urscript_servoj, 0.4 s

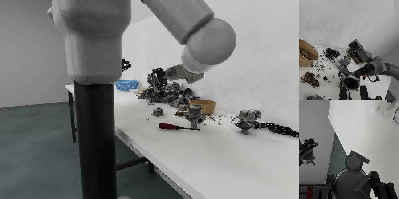R joints 29 30 -64 -91 104 33 10, 329 141 185, 4 97 -22, 27 -22 -94, 53. L joints -81 101 136 -90 -111 -9 -80, 277 352 256, 59 -81 4, -56 -37 74, 19. Camera -156 -636 259, 49 85 -19, 86 -50 0
servoj([0.5144, 0.5311, -1.1143, -1.5955, 1.8199, 0.5817, 0.1667]) # right
rq_move(69) # right
servoj([-1.4063, 1.7595, 2.3681, -1.5738, -1.9416, -0.1541, -1.3880]) # left
rq_move(189) # left

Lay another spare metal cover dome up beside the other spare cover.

servoj([0.5870, 0.5876, -1.1519, -1.6600, 1.7122, 0.6319, 0.0683]) # right
rq_move(129) # right
servoj([-1.5440, 1.7741, 2.4712, -1.5632, -1.9228, -0.1385, -1.3894]) # left
rq_move(186) # left
